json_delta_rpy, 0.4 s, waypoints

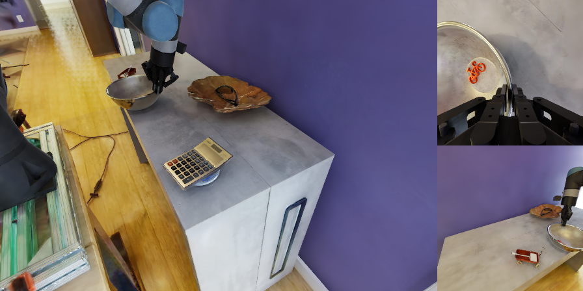R 417 234 77, -23 28 -93, 60 -71 -36, 6. Camera 197 -531 436, 39 66 -64, 84 -54 -4

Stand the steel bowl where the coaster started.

{"arm": {"position": {"x": -0.2, "y": 0.0, "z": -0.8}, "grip": 0.03}}
